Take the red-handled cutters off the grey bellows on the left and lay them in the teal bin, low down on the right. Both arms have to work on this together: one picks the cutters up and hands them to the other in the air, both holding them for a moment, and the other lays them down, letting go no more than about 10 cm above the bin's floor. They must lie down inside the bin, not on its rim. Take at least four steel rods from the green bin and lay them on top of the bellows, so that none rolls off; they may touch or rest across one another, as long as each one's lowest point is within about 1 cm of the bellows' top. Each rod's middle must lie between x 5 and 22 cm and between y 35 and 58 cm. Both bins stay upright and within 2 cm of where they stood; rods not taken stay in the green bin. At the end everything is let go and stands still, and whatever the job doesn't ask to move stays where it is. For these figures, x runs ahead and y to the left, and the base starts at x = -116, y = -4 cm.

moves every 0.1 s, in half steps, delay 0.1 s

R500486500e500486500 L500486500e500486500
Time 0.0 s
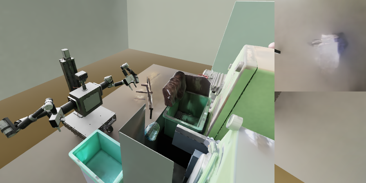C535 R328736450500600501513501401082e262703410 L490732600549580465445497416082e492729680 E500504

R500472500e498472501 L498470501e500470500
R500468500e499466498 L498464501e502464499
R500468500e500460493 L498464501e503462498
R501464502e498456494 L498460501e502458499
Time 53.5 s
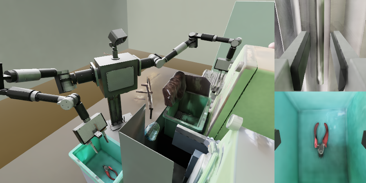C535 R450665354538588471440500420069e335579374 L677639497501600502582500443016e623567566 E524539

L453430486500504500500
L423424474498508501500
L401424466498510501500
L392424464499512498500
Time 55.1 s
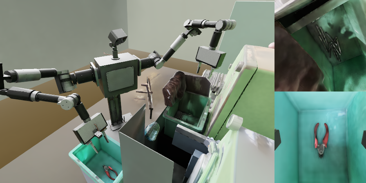C535 R450665354538588471440500420069e335579374 L604603440496600499545501411081e597539529 E524539

L431544401500532503500
L442574418500534503500
L448598429498536504500
L460618450501530504500
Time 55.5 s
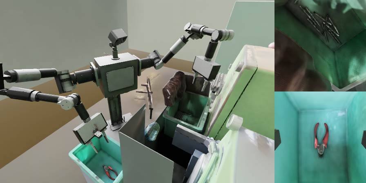C535 R450665354538588471440500420069e335579374 L590617418493600498519499402081e594544509 E524539

L470628463501524504500
L483634483501512502500
L496638498
L500620503
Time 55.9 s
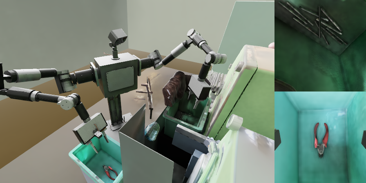C535 R450665354538588471440500420069e335579374 L585641412492600498507499400081e598551501 E524539

L499602506
L498570504
L500548503
L501522502
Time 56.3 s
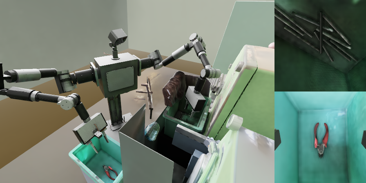C535 R450665354538588471440500420069e335579374 L585660413491600499507500400081e602557498 E524539

L500504500
hold
hold
L490516500500502500460
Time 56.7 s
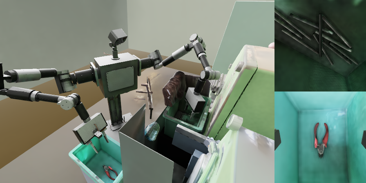C535 R450665354538588471440500420069e335579374 L585662413491600499507500400081e602558497 E524539

L483532501500502500460
L473550501500500500461
L469560499500500500473
L467560501501502502491
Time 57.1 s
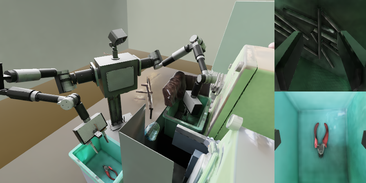C535 R450665354538588471440500420069e335579374 L581669412491600498507499400024e602559495 E524539

L472556500
L481550502
L490540503
L496532501
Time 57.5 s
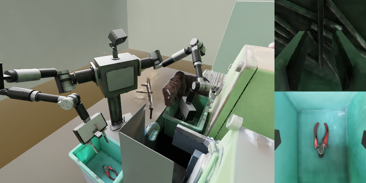C535 R450665354538588471440500420069e335579374 L576680412491600499506499400019e601563490 E524539

L497528500
L500516500
L500504500
hold
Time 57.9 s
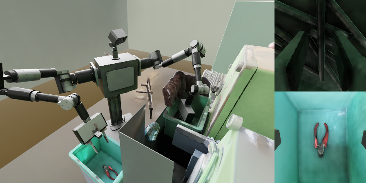C535 R450665354538588471440500420069e335579374 L575685412491600499506499400019e602565488 E524539

hold
L500500500
L500502497
L500504497
L500504500
L500504500
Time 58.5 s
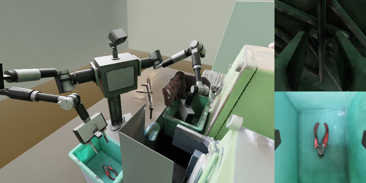C535 R450665354538588471440500420069e335579374 L575686412491600499506500400019e602566488 E524539

L500504500
hold
L500502500
L500504500
